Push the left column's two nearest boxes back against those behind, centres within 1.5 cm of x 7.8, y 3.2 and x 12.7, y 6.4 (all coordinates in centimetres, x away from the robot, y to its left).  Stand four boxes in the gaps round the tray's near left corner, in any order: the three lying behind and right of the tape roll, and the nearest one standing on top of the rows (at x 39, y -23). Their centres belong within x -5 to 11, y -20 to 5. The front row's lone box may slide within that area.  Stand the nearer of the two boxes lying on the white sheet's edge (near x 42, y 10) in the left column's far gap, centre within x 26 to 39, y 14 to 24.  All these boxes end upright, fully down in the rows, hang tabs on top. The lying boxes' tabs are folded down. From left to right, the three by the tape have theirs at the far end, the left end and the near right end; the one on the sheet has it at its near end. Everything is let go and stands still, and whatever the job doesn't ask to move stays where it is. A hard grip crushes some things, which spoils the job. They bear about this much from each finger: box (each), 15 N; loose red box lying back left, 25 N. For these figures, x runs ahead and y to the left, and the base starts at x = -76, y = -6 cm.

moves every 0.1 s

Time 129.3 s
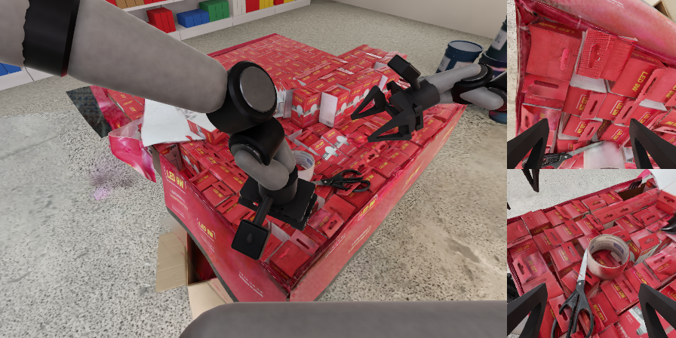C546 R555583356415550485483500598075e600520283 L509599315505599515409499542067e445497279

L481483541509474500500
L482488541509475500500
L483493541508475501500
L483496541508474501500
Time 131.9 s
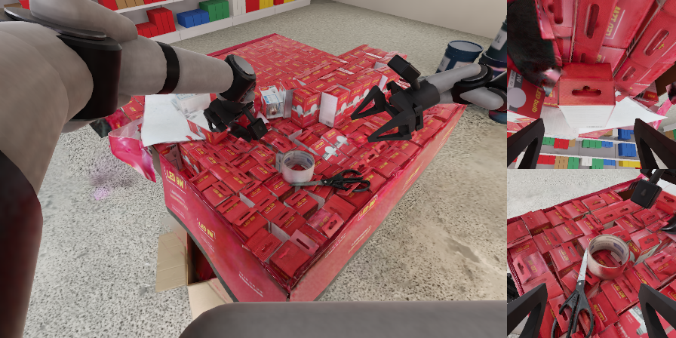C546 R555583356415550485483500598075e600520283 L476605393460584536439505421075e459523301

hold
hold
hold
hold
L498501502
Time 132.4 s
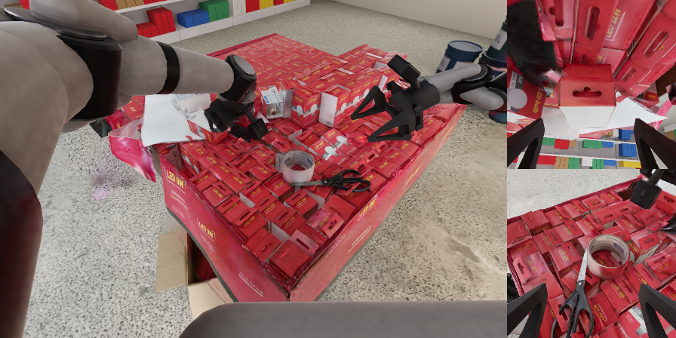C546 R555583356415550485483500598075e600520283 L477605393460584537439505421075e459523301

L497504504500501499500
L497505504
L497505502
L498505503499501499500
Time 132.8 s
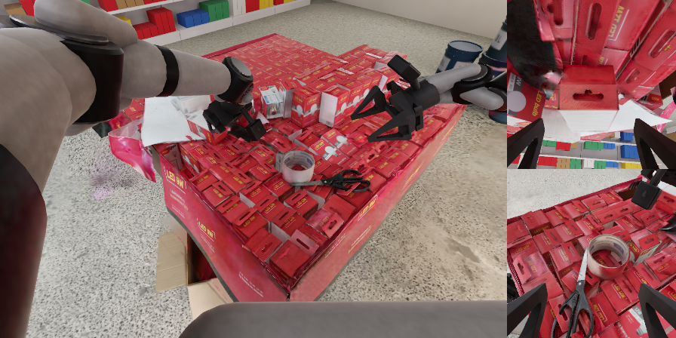C546 R555583356415550485483500598075e600520283 L476607394462585537438506422075e459525302

L498505504
L497506504
L498505502500500499500
L500505502
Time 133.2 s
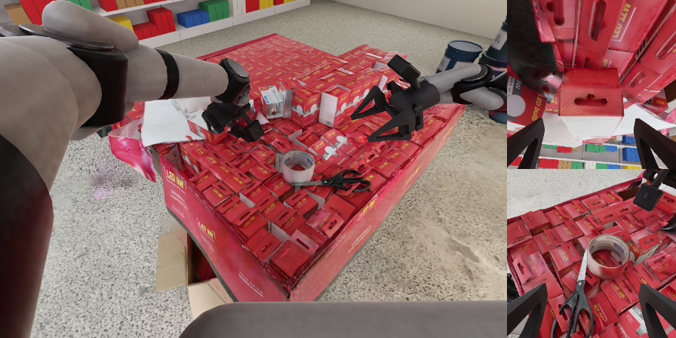C546 R555583356415550485483500598075e600520283 L475608395463585537438507422075e459526302

L498505502
L496507502
L498505501
L499505502
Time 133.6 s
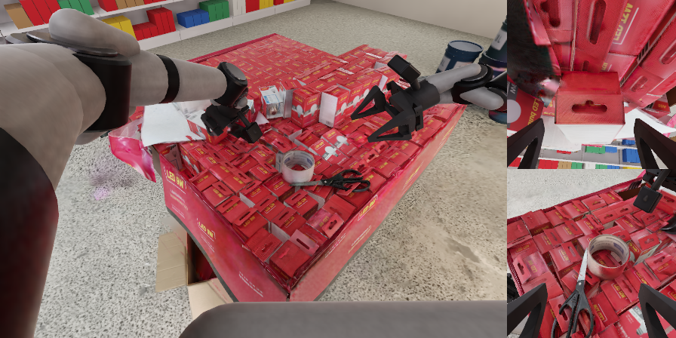C546 R555583356415550485483500598075e600520283 L474611396463585537438507422075e460528303

L499505503
L498507502
L499506501
L499505502
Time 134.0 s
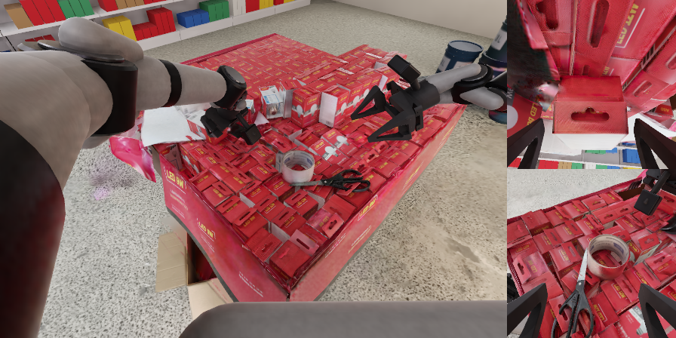C546 R555583356415550485483500598075e600520283 L473613397463585537438507422075e460530303

L498506503
L498507502
L499506501
L499505501
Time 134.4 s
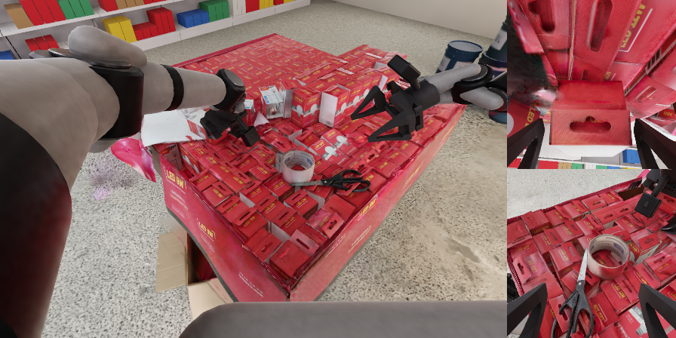C546 R555583356415550485483500598075e600520283 L472615398463585537438507422075e461531304

L498505502
L498507502
L499506502
L501503500499501500495
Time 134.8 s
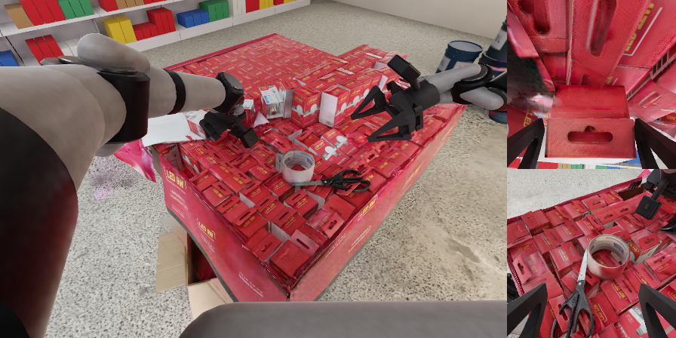C546 R555583356415550485482500598075e600520283 L471617399463585537438507422075e462533304

L501500500499501500495
L500499500500500500493
L499499501500500500493
L499499501500500500493
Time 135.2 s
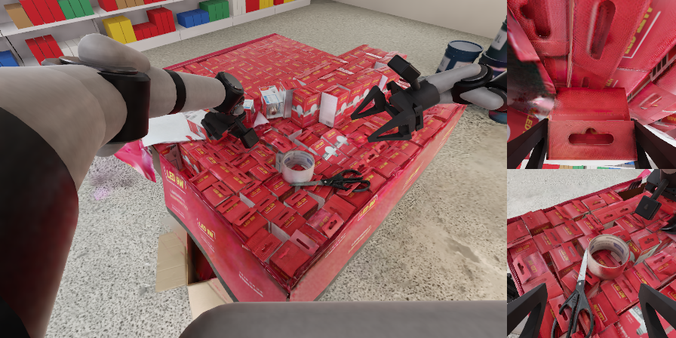C546 R555583356415550485482500598075e600520283 L472617399463585537437506422065e462533304

L499499500500500500493
L500500500500500500493
hold
hold
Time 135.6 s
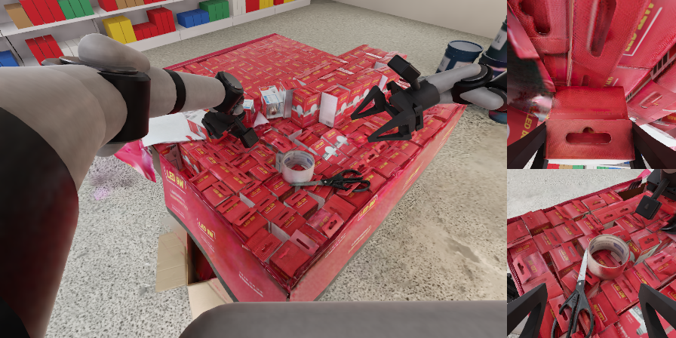C546 R555583356415550485482500598075e600520283 L471617399463585537437507422059e462533304

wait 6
L500489499
L500477499
L501464498
L495453498
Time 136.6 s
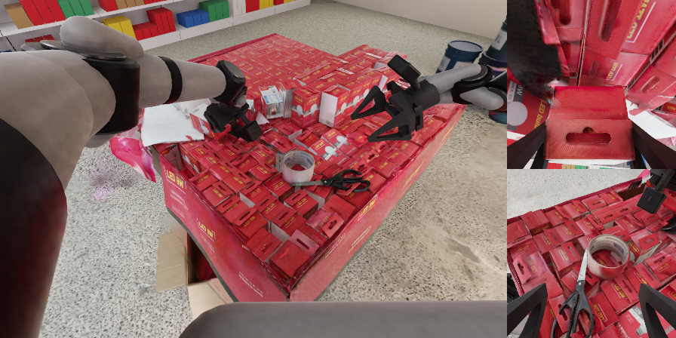C546 R555583356415550485482500598075e600520283 L474609398465586538436508423059e461529303

L493462497
L493473496
L495487496
L495496497
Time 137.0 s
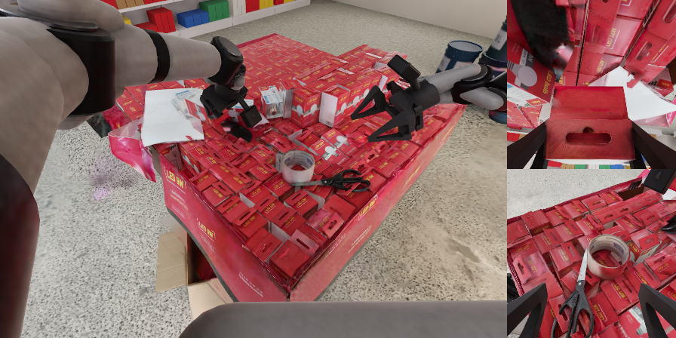C546 R555583356415550485482500598075e600520283 L474599398465585539436508423059e458522301

L495499497
L496499497
L495499497
L495499497
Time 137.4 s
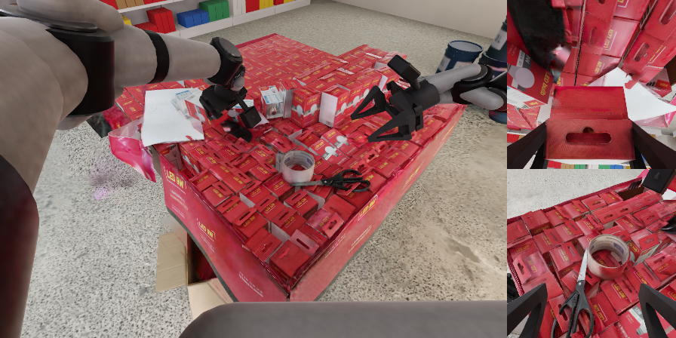C546 R555583356415550485482500598075e600520283 L473600398464585538437508423059e458522301

L497499498
hold
hold
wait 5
L497497498500497496500
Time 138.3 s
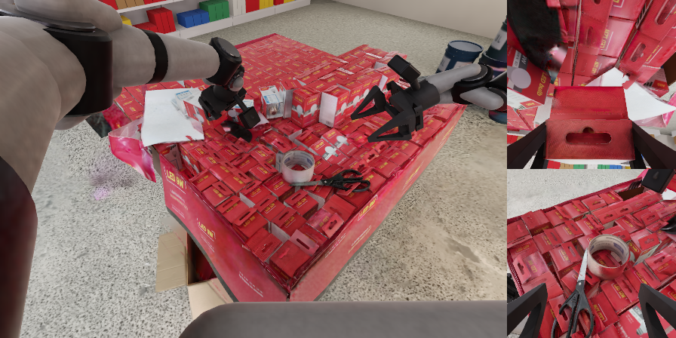C546 R555583356415550485483500598075e600520283 L473600397465586537437507423059e457522301

L495495496500494491500
L490490495500489486500
L489485495500486481500
L488484493501484479500
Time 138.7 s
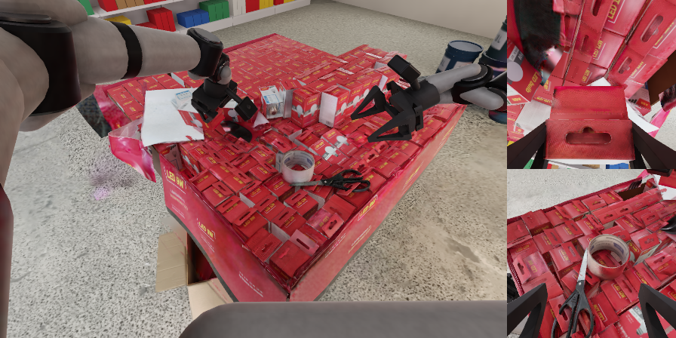C546 R555583356415550485482500598075e600520283 L470598393479593530452517414059e451520298

L486484492501483479500
L486485492500484479500
L486485493500484478500
L486486492500483478500
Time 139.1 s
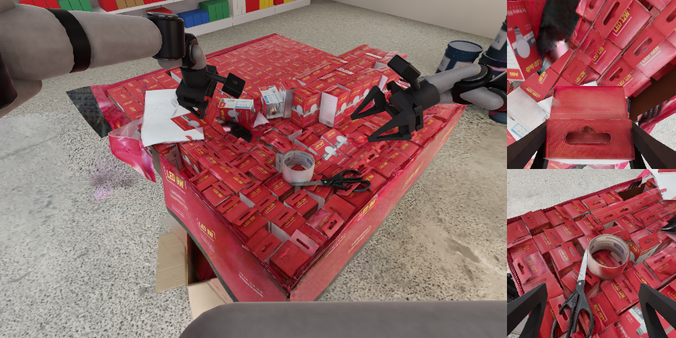C546 R555583356415550485482500598075e600520283 L467591389503596527480527406059e441518292

L485489491499483478500
L485490491500483478500
L485491492500483479500
L484495491499483479500
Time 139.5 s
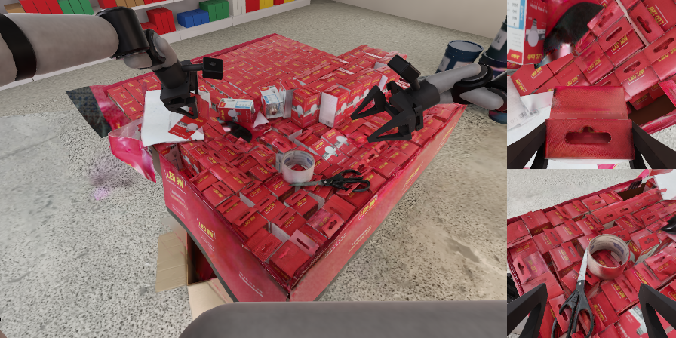C546 R555583356415550485482500598075e600520283 L463588384527592529511527404059e432518285

L485497492499484479500
L485499491499484479500
L485500491499483479500
L486500492500483479500
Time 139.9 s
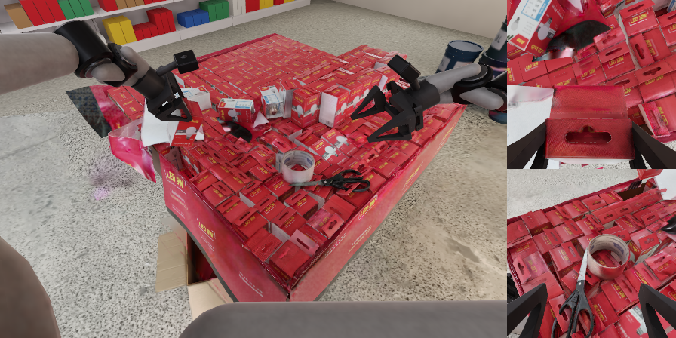C546 R555583356415550485482500598075e600520283 L458587380547581536539517410059e424520278

L486499492500484479500
L486498492500484478500
L485498492500484479500
L487502493500486483500
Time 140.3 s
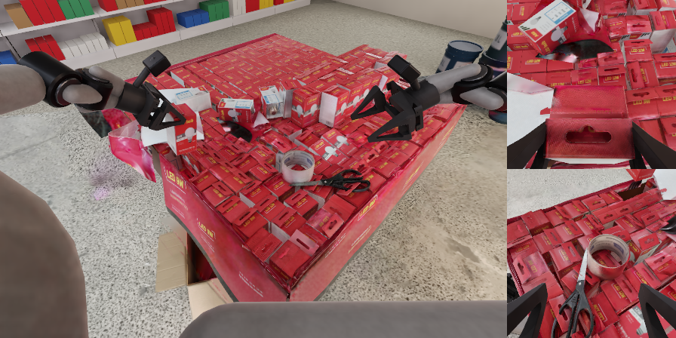C546 R555583356415550485482500598075e600520283 L454587376560565547561500421059e419522271

L490504495500489486500
L495506498500494492500
L497508500500498498500
L499504502
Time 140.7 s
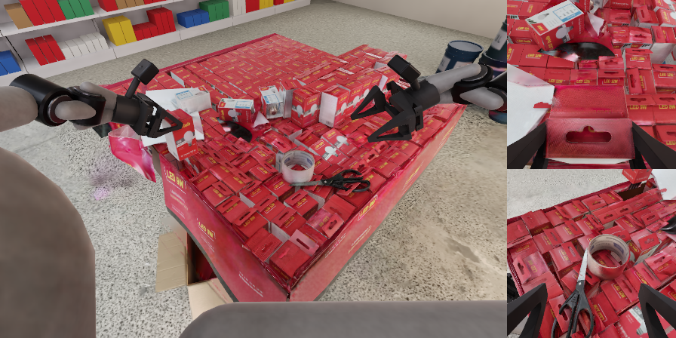C546 R555583356415550485482500598075e600520283 L452590375563559550566493425059e417524269

L500501502
L499499502
L499499503
L499499503
L499499502
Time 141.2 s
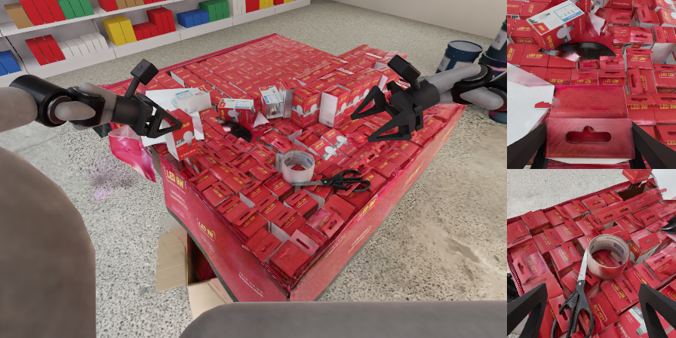C546 R555583356415550485482500598075e600520283 L452590375563559551566494425059e417524269

hold
hold
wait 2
L500503501
L500505501
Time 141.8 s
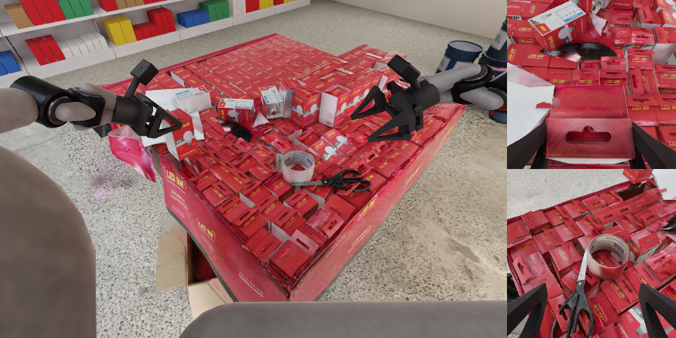C546 R555583356415550485482500598075e600520283 L452591375563559551567494426059e417524269

L500508501499500501500
L500506501
L500506500
L499508500
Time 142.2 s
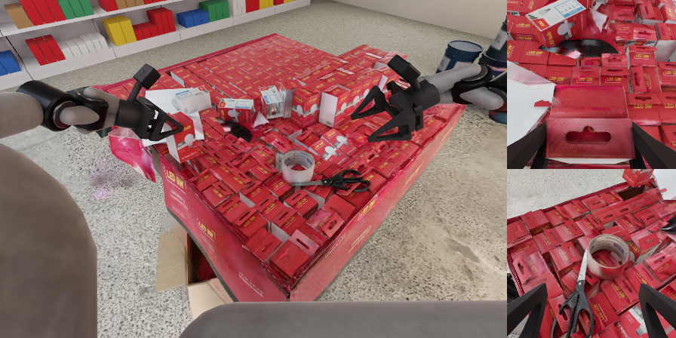C546 R555583356415550485482500598075e600520283 L452593375562559551567494426059e417525270

L499508500500499501500
L500507500
L499506499
L499507498
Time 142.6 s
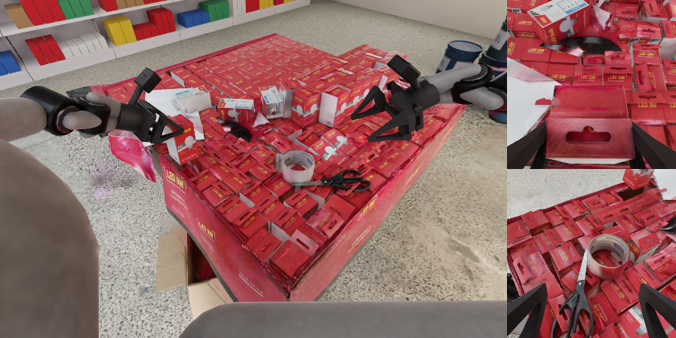C546 R555583356415550485482500598075e600520283 L451595376562559552567495426059e417526270

L497509497501500500500
L497508497
L497509496500500499500
L497508497
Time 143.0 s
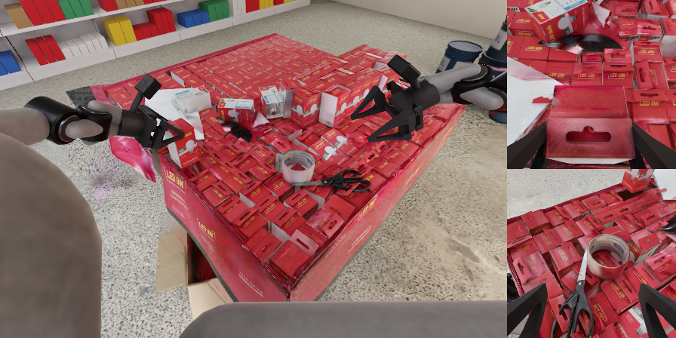C546 R555583356415550485482500598075e600520283 L451598375563557553567495426059e417528270

L497508497501500499500
L497507497
L497508497501500499500
L496508497
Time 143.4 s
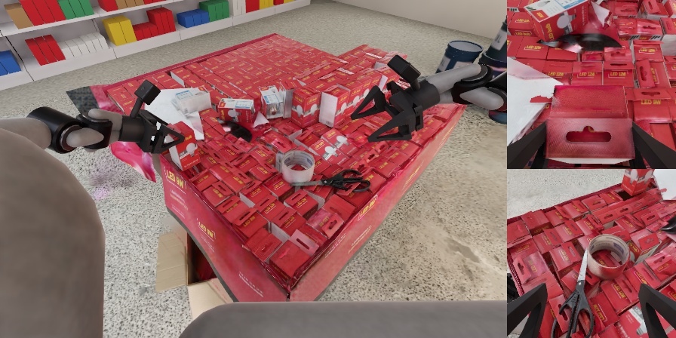C546 R555583356415550485482500598075e600520283 L451600375564555554567495426059e417530270

L496509497501500499500
L496508498
L497509497500500499500
L498507498
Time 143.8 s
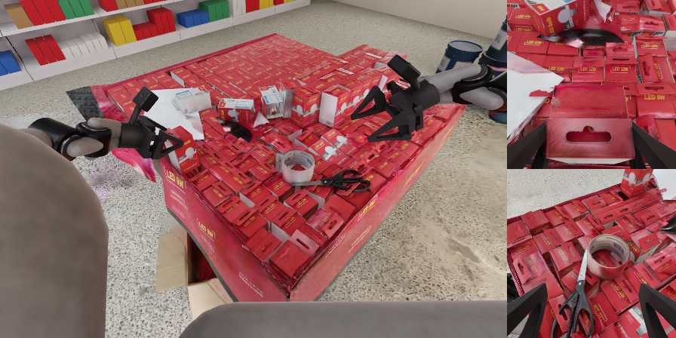C546 R555583356415550485482500598075e600520283 L450604374564553555567495426059e417532270

L498507498501500499500
L498506499
L500508498
L500507499
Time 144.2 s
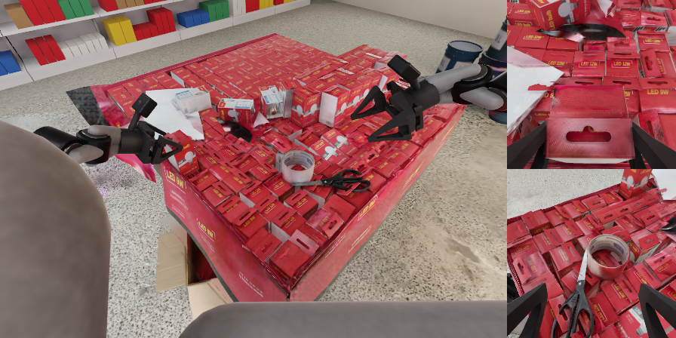C546 R555583356415550485482500598075e600520283 L449607373565552555567495426059e416533271

L501507500
L501507500
L501507500
L501506500
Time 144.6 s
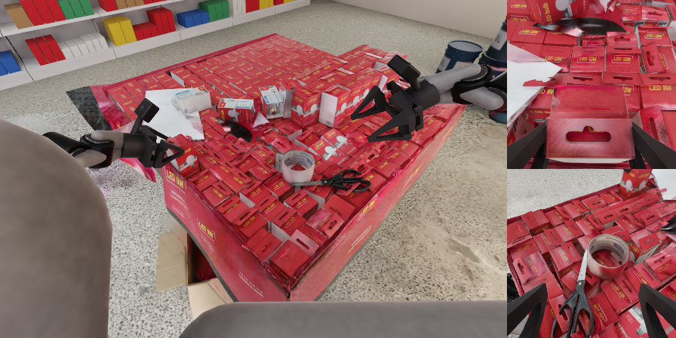C546 R555583356415550485482500598075e600520283 L449610373565552555567495426059e417535271

L500506501
L500505501
L500505501
L500505501499501502500
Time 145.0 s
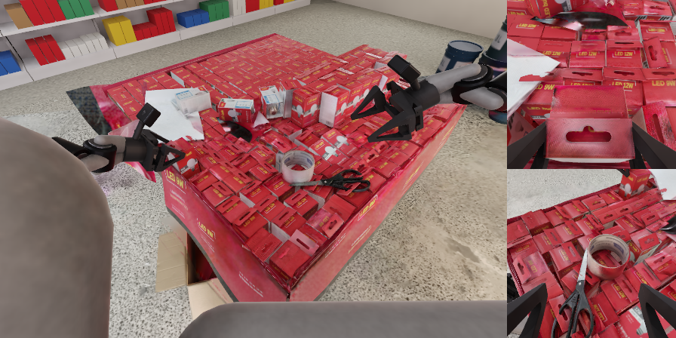C546 R555583356415550485482500598075e600520283 L449613373565553555567495426059e417537272

L500506501498501503500
L501506501498500502500
L500507500496500503500
L499508500494500505500
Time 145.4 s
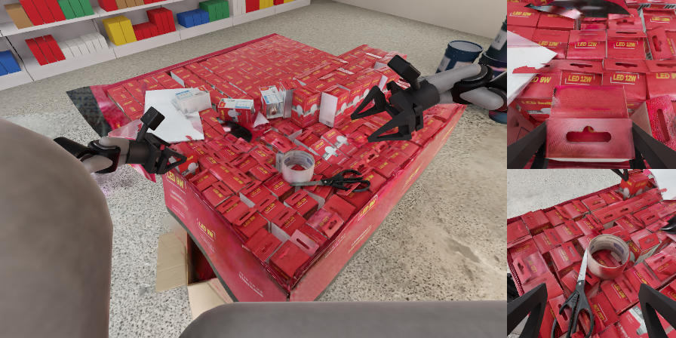C546 R555583356415550485482500598075e600520283 L450616373563557552567494426059e418537273

L499506500494500506500
L499505500495500506500
L498507499495500506500
L496510498494500507500
